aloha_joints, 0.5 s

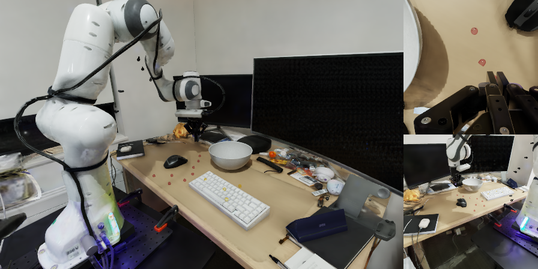R joints 3 24 5 -116 -7 140 -3, 597 69 107, 0 -3 -100, -24 97 -3, 9. Camera -217 -560 503, 76 56 -34, 58 -81 -4
[0.046, 0.411, 0.084, -2.026, -0.124, 2.436, -0.049, 0.10]

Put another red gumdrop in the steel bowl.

[-0.164, 0.365, 0.032, -2.049, -0.036, 2.423, -0.388, 0.00]
